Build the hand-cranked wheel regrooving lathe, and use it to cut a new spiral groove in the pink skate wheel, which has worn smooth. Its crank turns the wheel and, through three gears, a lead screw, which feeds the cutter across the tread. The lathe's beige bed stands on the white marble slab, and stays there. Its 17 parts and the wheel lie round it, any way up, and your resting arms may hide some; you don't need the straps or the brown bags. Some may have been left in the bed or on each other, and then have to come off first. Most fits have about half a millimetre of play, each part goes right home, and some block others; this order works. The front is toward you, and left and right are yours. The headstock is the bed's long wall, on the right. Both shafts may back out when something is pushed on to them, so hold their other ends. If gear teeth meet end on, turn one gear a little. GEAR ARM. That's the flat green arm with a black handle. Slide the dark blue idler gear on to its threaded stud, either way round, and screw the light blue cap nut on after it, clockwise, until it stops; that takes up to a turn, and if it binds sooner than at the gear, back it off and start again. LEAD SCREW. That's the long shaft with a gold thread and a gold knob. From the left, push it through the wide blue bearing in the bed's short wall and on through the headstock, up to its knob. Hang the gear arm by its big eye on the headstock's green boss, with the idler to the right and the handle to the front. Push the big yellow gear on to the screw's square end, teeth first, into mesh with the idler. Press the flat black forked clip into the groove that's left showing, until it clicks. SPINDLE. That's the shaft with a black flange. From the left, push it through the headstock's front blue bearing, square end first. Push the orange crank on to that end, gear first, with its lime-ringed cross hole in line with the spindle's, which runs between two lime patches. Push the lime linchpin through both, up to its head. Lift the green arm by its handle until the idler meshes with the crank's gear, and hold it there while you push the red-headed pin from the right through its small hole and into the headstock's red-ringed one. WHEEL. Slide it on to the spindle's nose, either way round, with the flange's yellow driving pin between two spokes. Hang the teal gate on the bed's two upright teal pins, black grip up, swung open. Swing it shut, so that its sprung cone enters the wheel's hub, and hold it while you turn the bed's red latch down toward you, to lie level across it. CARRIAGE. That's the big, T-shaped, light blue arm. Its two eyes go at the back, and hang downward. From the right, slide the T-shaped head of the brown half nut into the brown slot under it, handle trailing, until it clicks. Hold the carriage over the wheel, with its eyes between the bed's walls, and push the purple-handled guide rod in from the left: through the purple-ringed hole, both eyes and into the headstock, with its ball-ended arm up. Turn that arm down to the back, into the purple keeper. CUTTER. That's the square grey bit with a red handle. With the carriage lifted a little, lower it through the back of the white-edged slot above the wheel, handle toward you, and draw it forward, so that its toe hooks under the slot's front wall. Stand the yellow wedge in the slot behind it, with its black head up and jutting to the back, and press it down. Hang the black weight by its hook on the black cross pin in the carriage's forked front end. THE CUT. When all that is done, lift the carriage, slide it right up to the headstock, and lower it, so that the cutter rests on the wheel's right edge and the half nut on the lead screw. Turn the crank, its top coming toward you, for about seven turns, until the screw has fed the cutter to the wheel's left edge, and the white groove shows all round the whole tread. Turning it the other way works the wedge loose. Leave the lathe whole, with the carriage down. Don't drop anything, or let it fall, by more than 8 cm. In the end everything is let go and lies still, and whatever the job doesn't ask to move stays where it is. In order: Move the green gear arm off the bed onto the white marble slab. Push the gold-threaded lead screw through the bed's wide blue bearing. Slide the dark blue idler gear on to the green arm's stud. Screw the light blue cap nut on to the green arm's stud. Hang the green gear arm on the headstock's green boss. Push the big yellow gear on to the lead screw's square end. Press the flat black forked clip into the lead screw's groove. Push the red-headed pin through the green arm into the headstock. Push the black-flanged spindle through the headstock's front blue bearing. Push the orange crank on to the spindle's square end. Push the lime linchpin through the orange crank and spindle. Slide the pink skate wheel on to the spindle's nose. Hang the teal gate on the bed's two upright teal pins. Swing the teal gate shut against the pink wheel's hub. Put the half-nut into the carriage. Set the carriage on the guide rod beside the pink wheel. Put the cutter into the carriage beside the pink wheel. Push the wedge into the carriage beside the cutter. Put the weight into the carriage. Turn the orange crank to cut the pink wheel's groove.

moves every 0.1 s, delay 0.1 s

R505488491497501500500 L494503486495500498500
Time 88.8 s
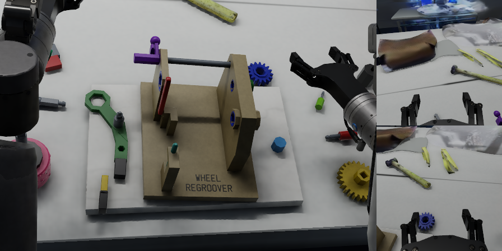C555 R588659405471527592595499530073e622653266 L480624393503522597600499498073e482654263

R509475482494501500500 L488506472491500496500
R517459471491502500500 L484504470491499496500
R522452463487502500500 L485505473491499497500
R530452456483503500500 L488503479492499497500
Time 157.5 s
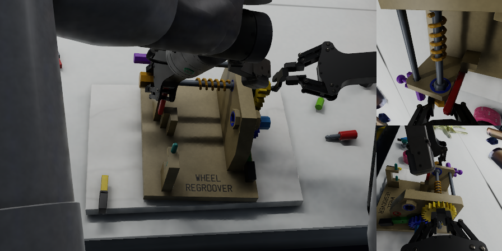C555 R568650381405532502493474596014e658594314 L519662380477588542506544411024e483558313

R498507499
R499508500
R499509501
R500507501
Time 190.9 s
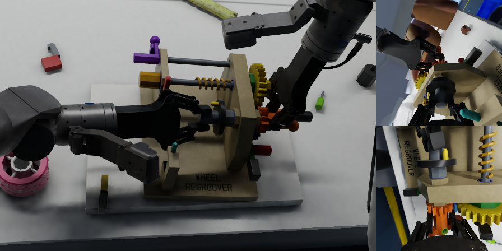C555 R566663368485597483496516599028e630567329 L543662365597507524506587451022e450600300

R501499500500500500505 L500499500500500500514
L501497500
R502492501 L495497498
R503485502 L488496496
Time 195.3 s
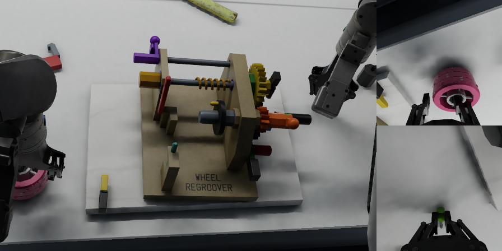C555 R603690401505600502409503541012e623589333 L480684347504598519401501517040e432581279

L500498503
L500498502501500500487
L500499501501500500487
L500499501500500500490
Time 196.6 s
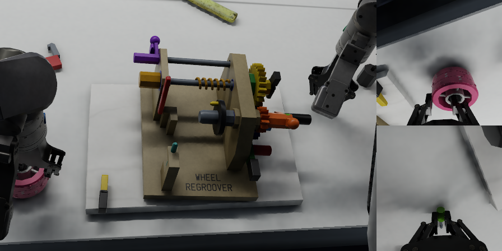C555 R603690400505600501409504541012e624587332 L481682348507598519401504516031e432581278

R493459472501497500490 L527460519500492467500
R487447468503494498490 L537455522499492462500
R481448471496506506490 L543452522499493459500
R479454475487520514490 L543453519498493458500
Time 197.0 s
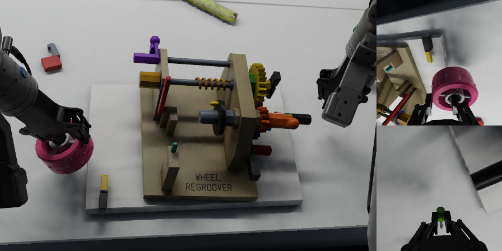C555 R600676387505600500408505540012e636575329 L495665354551584520414551507031e430582273

R483461484483529516490 L542456516497494458500
R483464488482532517490 L542457514497495458500
R483469489482533518490 L542472508495496461500
R483472489482533518490e515499492 L541487505493497464500e511532519
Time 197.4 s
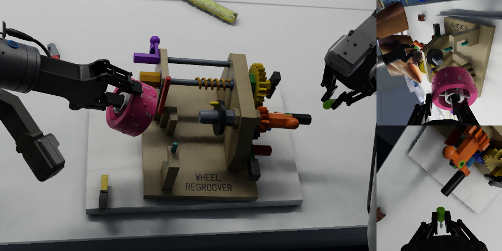C555 R591661378477595478431500572012e641573326 L514645361589540523459591500031e431587276

R482475491481533517490e516500491 L536512503490497471500e516538523
R485478494481533516490 L531529504487496476500
R484482495481533517490 L519538507490496486500
R483486495481532518490 L510538510495496493500
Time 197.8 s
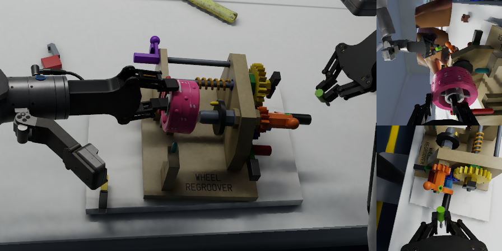C555 R583651374442577473471512595012e649575322 L527649363597506525497599486031e437600284

R483491498481531518490 L502523507498497498500
R485495500481531517490 L501510501
R486501504481531517490
R487505506482530518490
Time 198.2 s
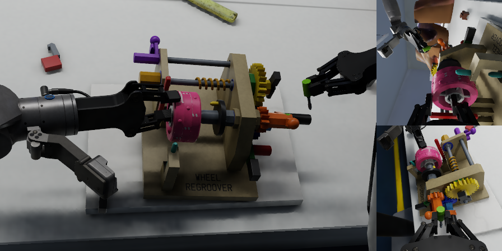C555 R575647374416553489510536593012e659581314 L529656365596504527501599484031e441605288

R491508507485524514490
R494508506488518511490
R496503505495510506490
R500502501499503502490
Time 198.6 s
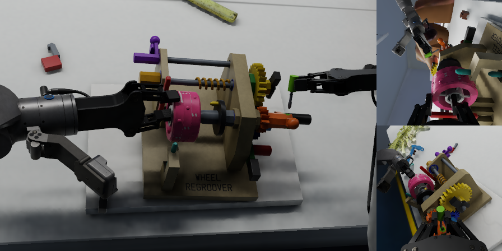C555 R572650377407536508529557577012e664587309 L529656365596504527501599483031e441605288

R500497502
R500497502
R501497503
R501497503
R501498503
R500498502
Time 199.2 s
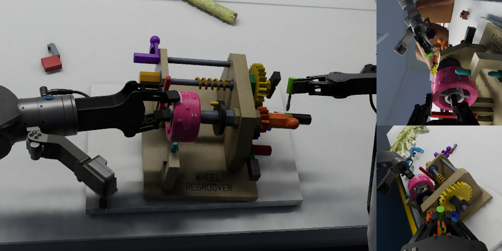C555 R571651377407535509529557577012e664588308 L529656365596504528501599483031e441605288

R500498501
hold
hold
hold
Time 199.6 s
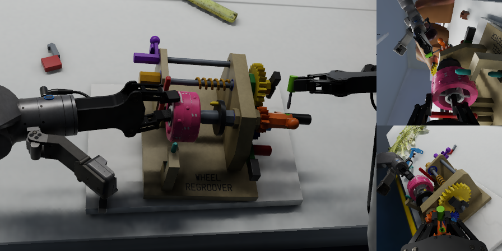C555 R572650377407534510529557577012e664588309 L529656365596504528501599483031e441605288

hold
R500504503491500499490
R500508506482499498490
R500506506488499498490
R501503504497500499490
hold
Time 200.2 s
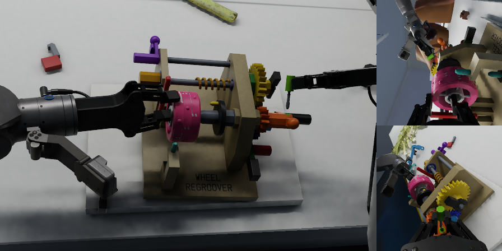C555 R571651379407537503529568567012e660588312 L529656365596504528501599483031e441605288

hold
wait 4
R500503498
R500504496
R500505494
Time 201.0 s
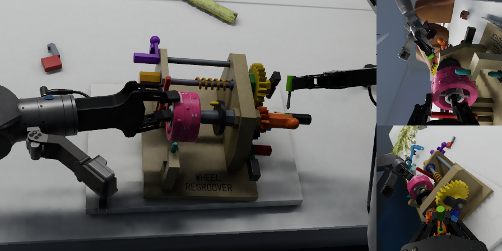C555 R572652379407537503529568567012e660588312 L529656365596504528501599483031e441605288

R501505494
R501507494
R501508493
R501505495
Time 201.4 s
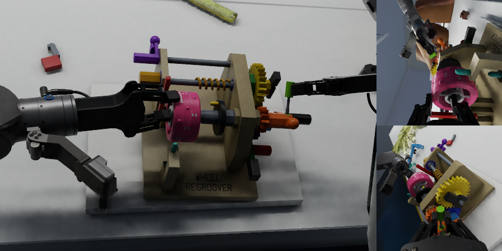C555 R572654377407537504529568567012e661588312 L529656365596504528501599483031e441605288

R500503497
R500503498
R500503498
R500503498
R500503498
R500502498
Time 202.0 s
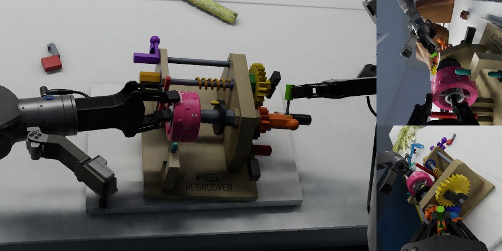C555 R572654376407536504529568567012e661589311 L529656365596504528501599483031e441605288

R500501499
R500501499
hold
hold
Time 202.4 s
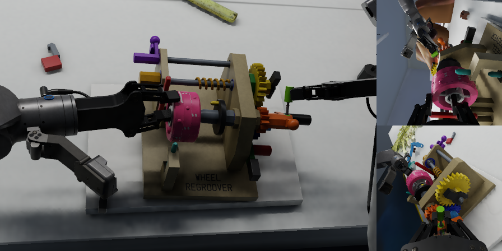C555 R572655376407537503529568567012e661589311 L529656365596504528501599483031e441605288

R501501499501500500490
R501503497502500500490
R501504496
R501505495
R501505495
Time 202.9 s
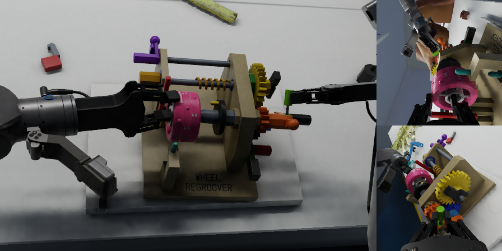C555 R572656375407537504529567568012e662589311 L529656365596504528501599483031e441605288

R501506494
R501504496
R501502498
hold
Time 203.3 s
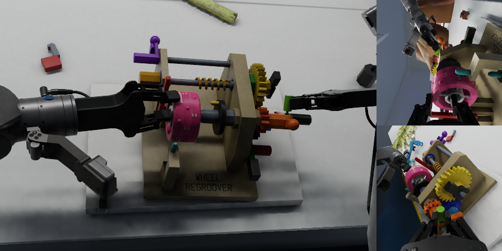C555 R572657373407537504529567568012e663589310 L529656365596504528501599483031e441605288

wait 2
R500503498
R500504496
R500503497
hold
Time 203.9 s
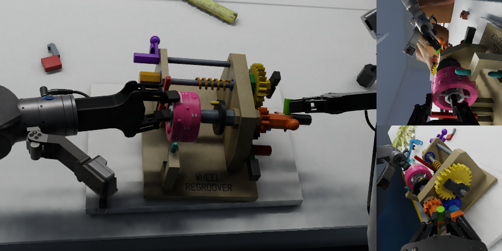C555 R572658372407537504529567568012e663589310 L529656365596504528501599483031e441605288

hold
hold
R500500500501500500516 L502499500
R500500500500500500516 L505499501
R500500500500500500513 L507499500
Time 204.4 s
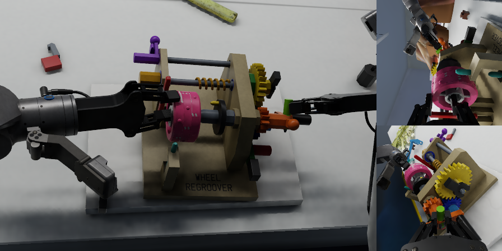C555 R572659372407537504530567568019e663589309 L529656366596504528501599483031e441605288

R500497503 L506499500
R507494503 L507499501
R514492502 L508499501
R518491502 L506499500
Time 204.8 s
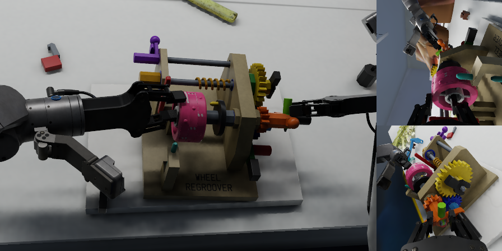C555 R574658371407537503529567568026e663589309 L531656366596504528501599483031e441606289

R518492502 L503499500
R511495502
R505498502
R501499501
